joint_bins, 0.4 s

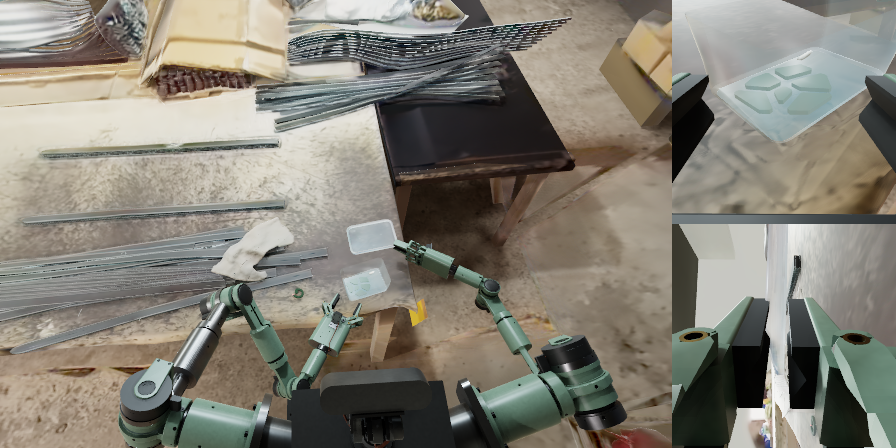R joints 109 -75 -96 -64 122 44 -11, 581 -187 86, 58 81 -7, -5 -6 -100, 8. L joints 23 94 48 -103 19 104 -138, 399 3 54, 85 -47 -25, -48 -88 1, 67. Camera -117 48 1321, 55 -1 -84, -6 -100 -2

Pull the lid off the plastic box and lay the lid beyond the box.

128 129 125 129 129 126 128 0 127 128 126 126 127 129 130 231
